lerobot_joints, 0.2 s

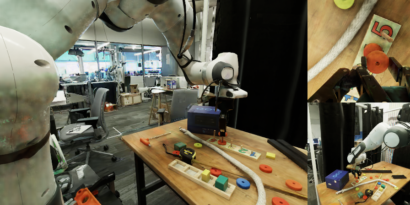R joints 13 42 -17 -92 14 132 61, 695 -16 68, 0 0 -100, 94 33 0, 36. Camera 34 -300 355, 64 74 -21, 75 -66 -3
{"j1.pos": 13.2, "j2.pos": 42.4, "j3.pos": -17.3, "j4.pos": -91.5, "j5.pos": 14.1, "j6.pos": 131.7, "j7.pos": 60.6, "grip.pos": 43}

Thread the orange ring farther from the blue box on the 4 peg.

{"j1.pos": 13.2, "j2.pos": 42.6, "j3.pos": -17.2, "j4.pos": -91.8, "j5.pos": 14.3, "j6.pos": 132.2, "j7.pos": 60.4, "grip.pos": 0}
